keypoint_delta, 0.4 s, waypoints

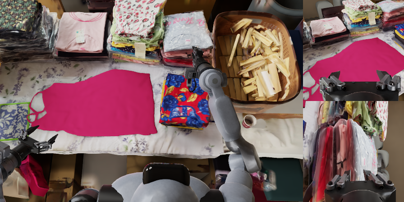R 213 1006 745, -11 47 88, -6 -88 47, 32. L -413 972 320, 33 58 74, 91 0 -40, 90. Camera 1248, 1 91 42, 100 -1 0

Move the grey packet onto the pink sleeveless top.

R496501533499496502500504498
